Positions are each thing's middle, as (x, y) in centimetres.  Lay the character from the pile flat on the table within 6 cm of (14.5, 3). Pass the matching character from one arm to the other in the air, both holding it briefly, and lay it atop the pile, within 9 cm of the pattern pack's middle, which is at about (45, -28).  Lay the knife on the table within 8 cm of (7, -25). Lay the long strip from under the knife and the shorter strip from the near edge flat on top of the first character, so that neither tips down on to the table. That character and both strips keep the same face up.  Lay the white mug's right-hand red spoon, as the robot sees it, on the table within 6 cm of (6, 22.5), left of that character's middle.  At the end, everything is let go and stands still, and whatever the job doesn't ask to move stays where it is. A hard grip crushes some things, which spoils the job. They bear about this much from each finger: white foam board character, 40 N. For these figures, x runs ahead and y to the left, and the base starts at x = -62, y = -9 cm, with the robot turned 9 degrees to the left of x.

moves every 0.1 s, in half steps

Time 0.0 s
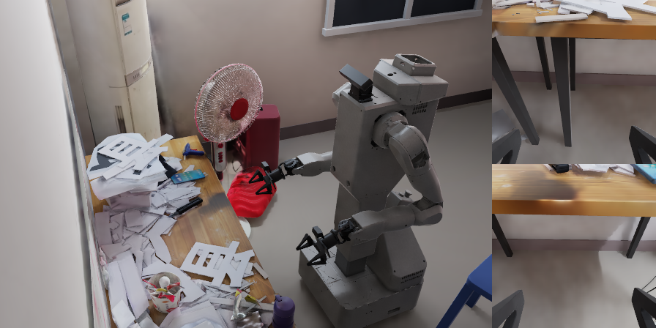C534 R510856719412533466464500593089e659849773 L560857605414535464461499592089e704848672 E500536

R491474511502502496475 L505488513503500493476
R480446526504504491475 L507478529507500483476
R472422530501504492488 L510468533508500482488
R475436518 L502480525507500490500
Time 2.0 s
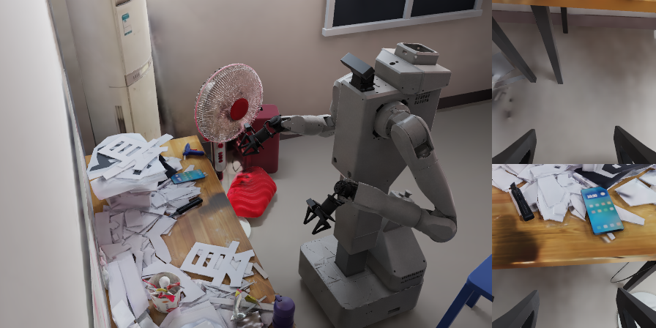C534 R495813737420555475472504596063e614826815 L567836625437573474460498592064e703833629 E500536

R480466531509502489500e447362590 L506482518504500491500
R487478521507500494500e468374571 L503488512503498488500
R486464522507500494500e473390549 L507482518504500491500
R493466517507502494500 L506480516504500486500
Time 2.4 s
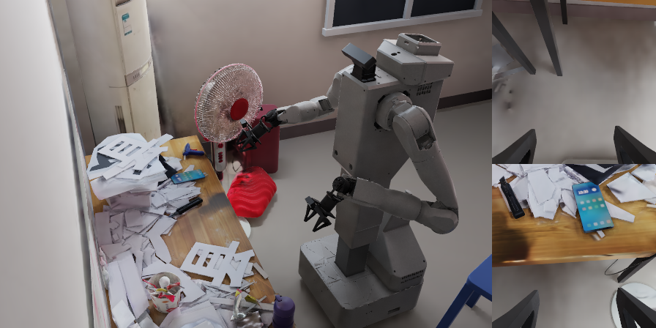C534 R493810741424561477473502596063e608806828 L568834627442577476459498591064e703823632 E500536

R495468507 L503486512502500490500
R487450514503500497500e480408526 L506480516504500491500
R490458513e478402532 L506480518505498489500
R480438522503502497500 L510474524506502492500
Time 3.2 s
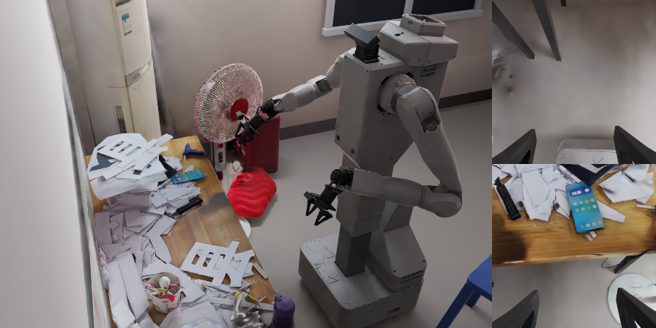C534 R490801745428566480475503597063e604779834 L570830631450584479459498591064e703804636 E500536

R484458513 L503482514502500490500
R485448515503502497500 L507478518504500491500
R492460509502502494500 L505480519504500486500
R482440516502502494500e477416512 L507474525506502492500
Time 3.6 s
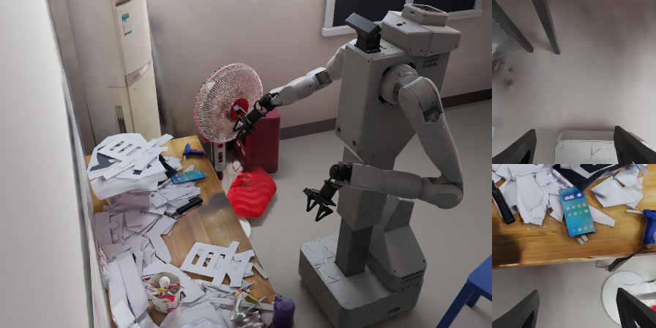C534 R488796748429568482477502597063e603768834 L571827634454587481459498591064e703795638 E500536

R483448515e479414513 L505480519504500491500
R489462506 L502484512501498487500
R486454512503500499500 L505480519504500491500
R495466507 L504478517503500488500
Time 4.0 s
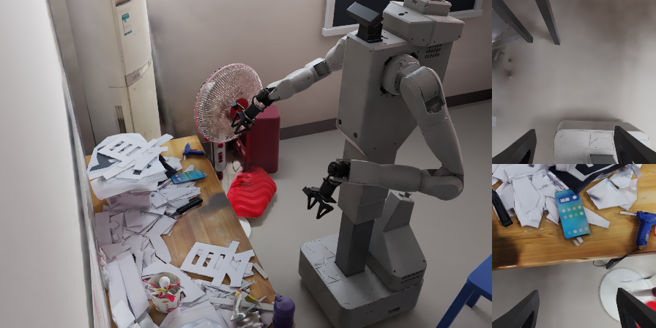C534 R487791750431570483477501597063e601756836 L572825636460590482458499591064e702786641 E500536

R491462507 L501480513502500490500
R486456512503502499500 L502478516503500488500
R486450512502502494500 L502472520505502487500
R482446512e481422505 L504474521506502492500
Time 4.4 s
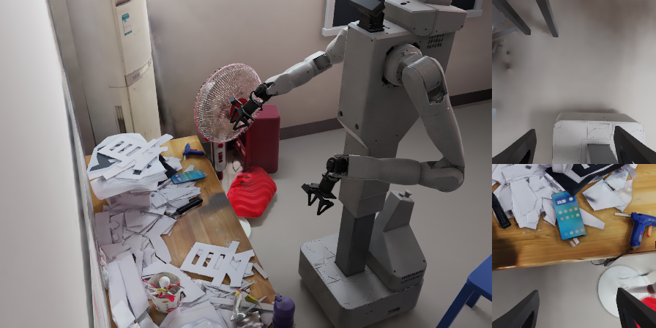C534 R485786752432572484478501598063e600746835 L573823639464592485458498591064e701777642 E500536

R489460506e485426505 L502480512502500490500
R490464509503500499500 L502482510500500489500
R491466507 L501480513501500492500
R490462504501500498500 L499480513502502494500
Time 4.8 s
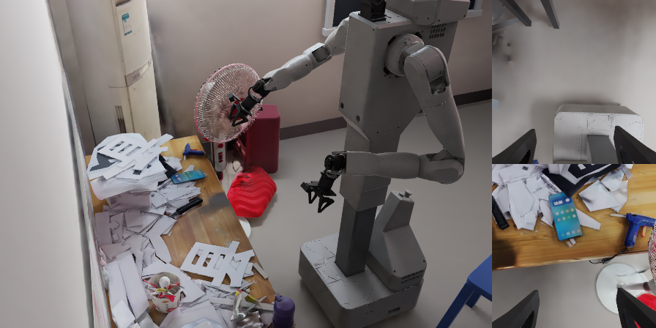C534 R484783754434574485479501598063e599736836 L574821640469594486457500590064e699768643 E500536

R489462506e489456500 L499482513502502494500e491464507
R490470504501500498500 L501488513
R491472507 L502488512502500494500
R490470504 L503490514502500494500
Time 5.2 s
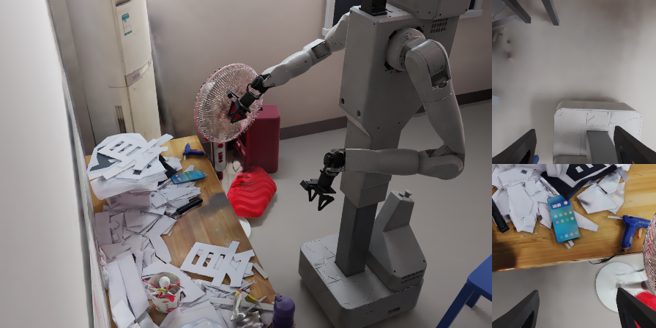C534 R483780755435574486480501598063e598731835 L574819641472595487457500590064e698764644 E500536

R492476503 L502492512
R496484500 L501496509
R496488498 L500498506
R496488498 L500500506
R496488498 L501500507
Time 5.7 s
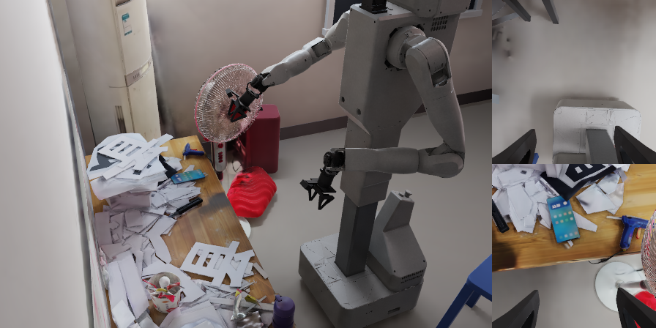C534 R483779755435575486480501598063e598729835 L574818642472595487457500590064e698762644 E500536

R496488498 L500498506
R496490500 L498498504
R497492501
R498496499
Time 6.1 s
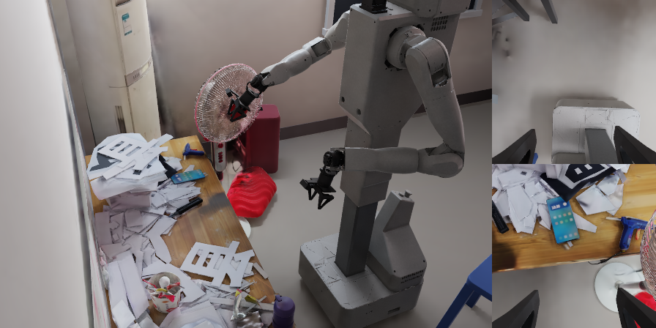C534 R482778755435574486480501598063e598729836 L574818642472595487457499590064e698762644 E500536

hold
R500496500
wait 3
L500496500
L500496500
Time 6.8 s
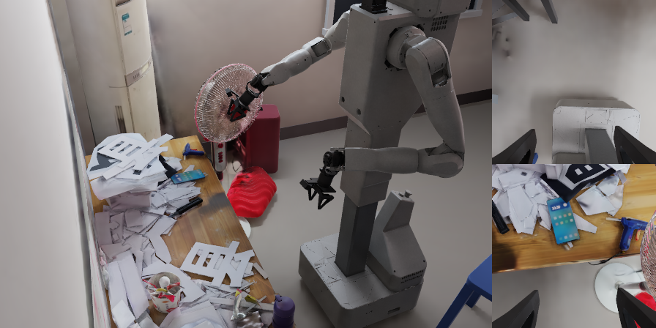C534 R482778755435574486480501598063e598729836 L574818642472595487457499590064e697762644 E500539

E500622
E500622
E500576
E500517
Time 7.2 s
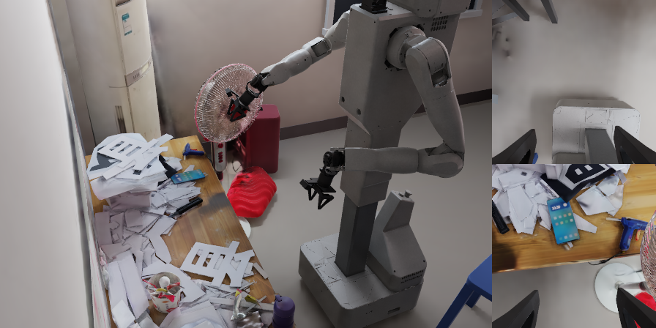C534 R482778755435574486480501598064e597729835 L574818642472595487457499590064e697762644 E500560

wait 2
B505501500
B510502500
B514504500
B518505500
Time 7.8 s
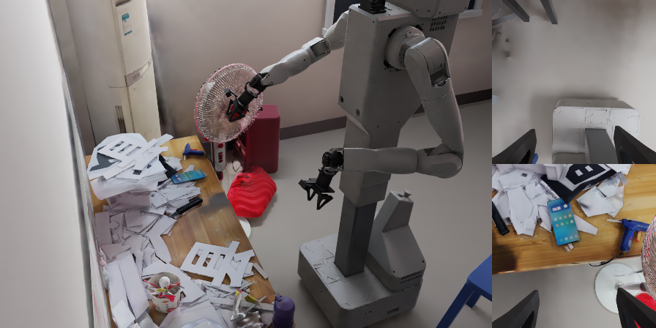C534 R480778754435574486480501598064e596729835 L572818641472595487457499590064e696762643 E500560

B519505500
B519505500
B519505500
B519505500
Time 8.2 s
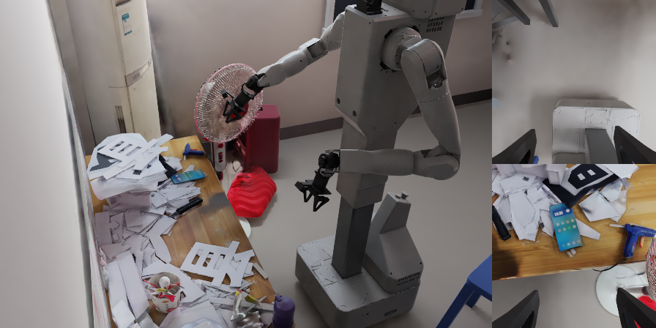C534 R476778751435574486480501598064e592729832 L568818638472595487457499590064e692762641 E500560

B519506500
B520506500
B520506500
B520505500
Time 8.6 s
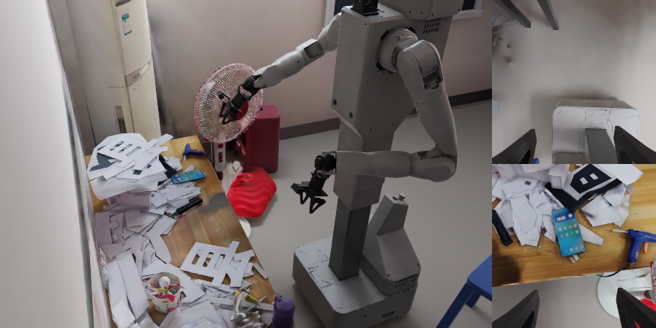C534 R472778748435574486480501598064e588729829 L564818635472595487457499590064e688762638 E500560

B519505500
B519505500
B519505500
B519506500
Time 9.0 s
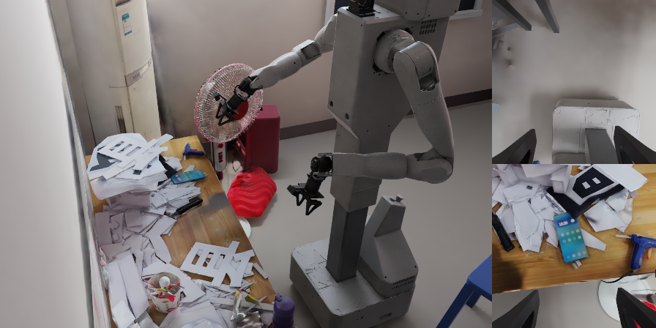C534 R468778745435574486480501598064e584729826 L560818632472595487457499590064e684762635 E500560

B519506500
B519506500
B519506500
B519505500
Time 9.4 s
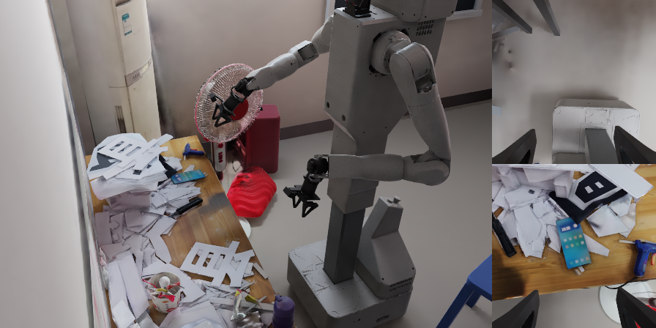C534 R464778742435574486480501598064e580729823 L556818629472595487457499590064e680762632 E500560

B520505500
B520505500
B520505500
B519506500
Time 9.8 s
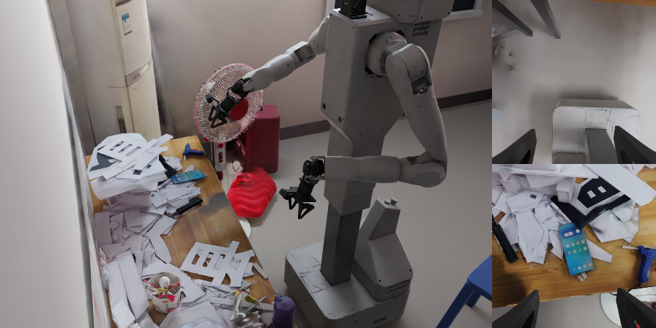C534 R460778739435574486480501598064e575729820 L552818626472595487457499590064e675762629 E500560

B519506500
B519506500
B519505500
B519505500
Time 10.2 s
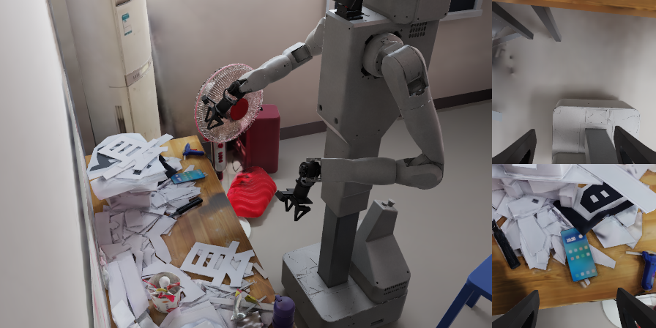C534 R456778736435574486480501598064e571729817 L548818623472595487457499590064e671762626 E500560

B519505500
B519505500
B519506500
B520506500
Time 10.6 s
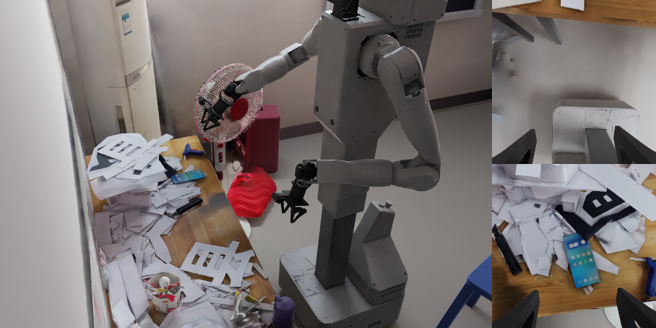C534 R452778733435574486480501598064e567729814 L544818620472595487457499590064e667762623 E500560

B520506500
B520506500
B519505500
B519505500
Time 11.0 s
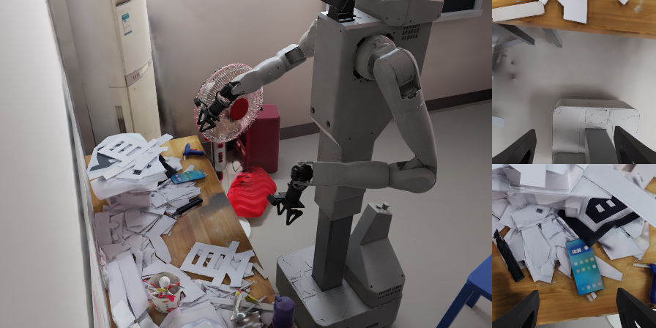C534 R448778730435574486480501598064e563729811 L540818617472595487457499590064e663762620 E500560

B519505500
B519505500
B519506500
B519506500
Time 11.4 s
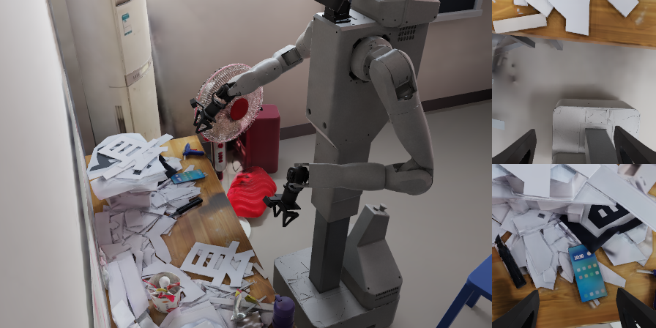C534 R444778727435574486480501598064e559729808 L536818614472595487457499590064e659762617 E500560

B519506500
B519505500
B520505500
B520505500
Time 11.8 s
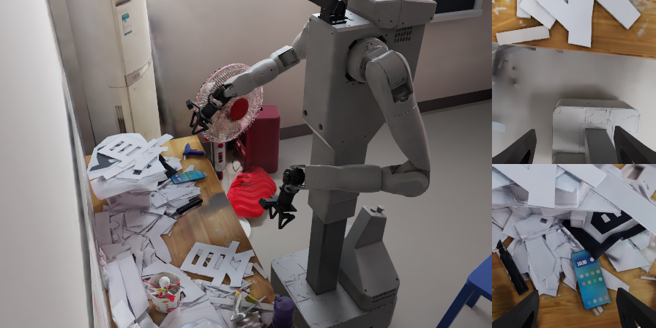C534 R440778725435574486480501598064e555729805 L532818612472595487457499590064e655762614 E500560

B520505500
B519506500
B519506500
B519506500
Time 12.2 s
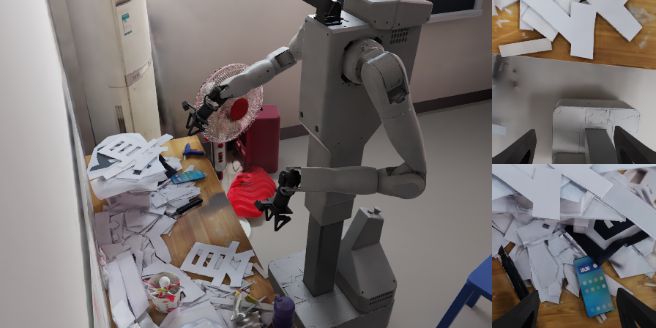C534 R435778721435574486480501598064e551729802 L527818608472595487457499590064e651762611 E500560

B519505500
B519505500
B519505500
B519505500
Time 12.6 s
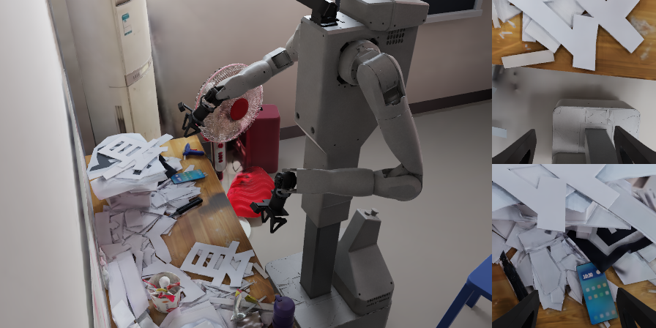C534 R431778719435574486480501598064e547729799 L523818606472595487457499590064e647762608 E500560

B520506500
B520506500
B520506500
B519506500
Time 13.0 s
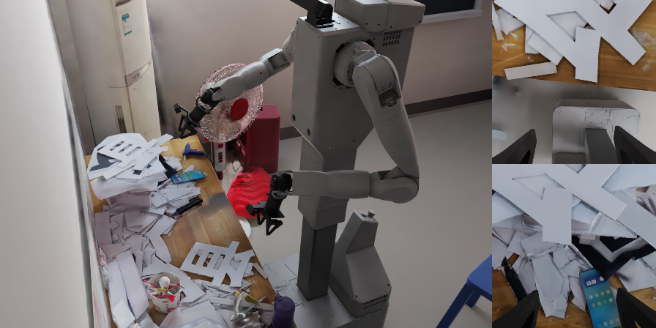C534 R427778715435574486480501598064e543729796 L519818602472595487457499590064e643762605 E500560

B519505500
B519505500
B519505500
B519505500
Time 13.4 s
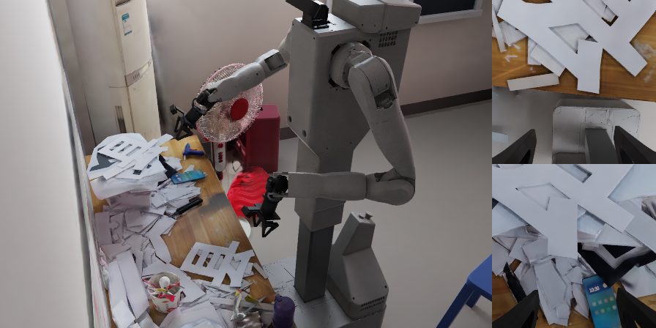C534 R423778713435574486480501598064e539729793 L515818600472595487457499590064e638762602 E500560

B519506500
B519506500
B519506500
B520505500
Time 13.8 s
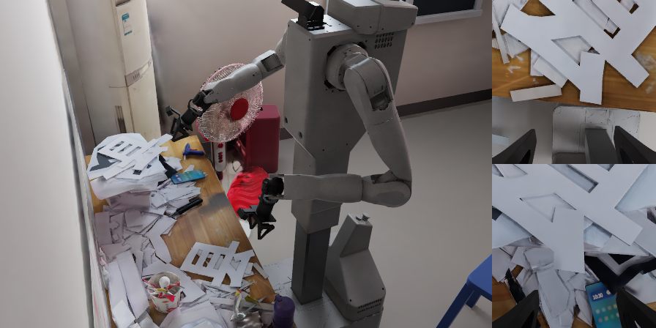C534 R419778710435574486480501598064e535729790 L511818597472595487457499590064e635762599 E500560

B515504500
B510503500
B505502500
hold
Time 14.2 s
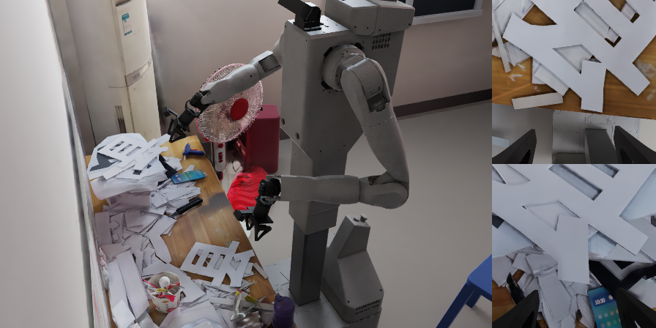C534 R417778708435574486480501598064e532729788 L509818595472595487457499590064e632762597 E500560

hold
hold
R493508497 L497526507496502505500
R485520494501500498500 L493554517493502510500
R477524492 L497572518493504510500
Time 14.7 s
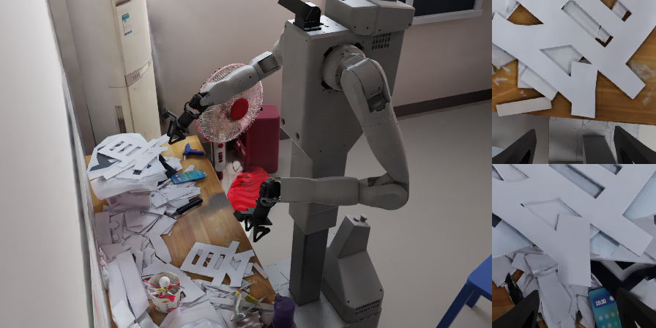C534 R415781707435575486479500598064e531730787 L507825599467593486459499591064e632762595 E500560

R481510494 L499546502493502506500
R483508495500498500500e483498495 L496542500492500508500
R483518493e483498495 L488550508490502513500
R478522495 L490564518493504512500e495502513
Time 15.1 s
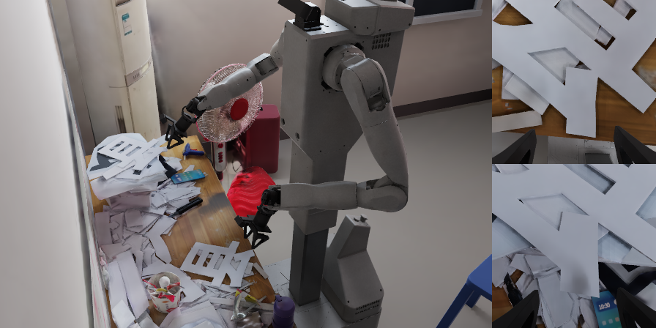C534 R413786706437576485477500597064e528731785 L506836601460590481460501592064e631762592 E500560

R480510500 L499546508495502507500e499502523
R484504497 L502538505
R489508495 L500534511
R489510495 L498534504
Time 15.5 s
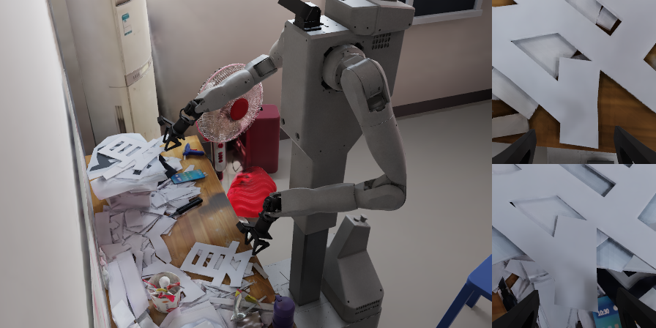C534 R411788706436576485478500597064e527732784 L506845601459589480460502592064e631762595 E500560

R491508496 L497526501
R491504496 L495516502498500504500e495502522
R493502497 L495512502e498502525
R493502497 L500514511
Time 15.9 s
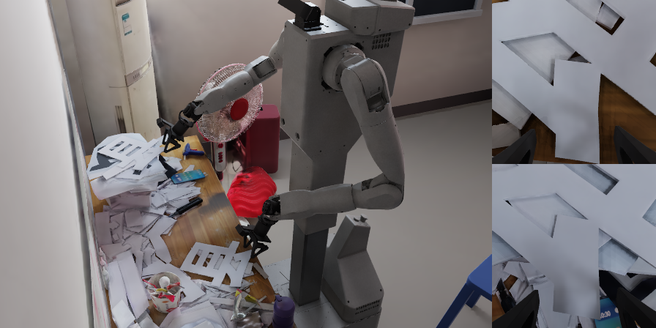C534 R410790706436576485478500597064e526733783 L505848602457588479460503592064e629763597 E500560

R494502498 L503516508
R493502495 L502516501
R493502497 L499514502
R494500498 L499506502
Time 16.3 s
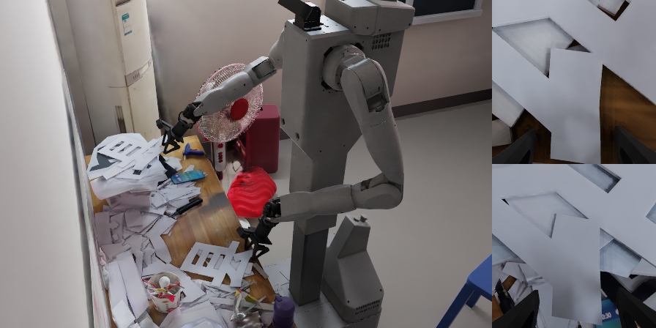C534 R409791705436576485478500597064e526733782 L506851602457588479460503592064e629763598 E500560

R496496498
R496494498 Le500498511
R496494498 Le500498511
R497496497 L500502506
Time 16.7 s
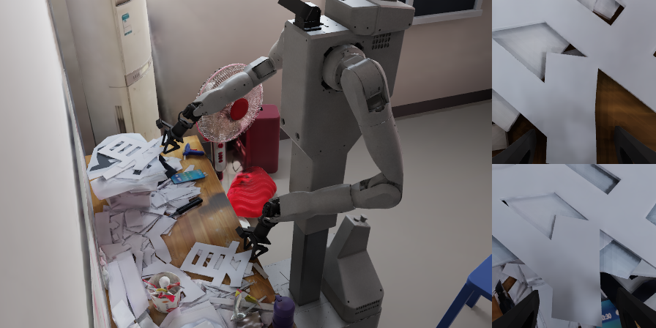C534 R409791705436575485478500598064e526734782 L505851602457588479460502592064e628764599 E500560

R498496499
hold
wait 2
R500502500 L504500500
R500506500 L505498498
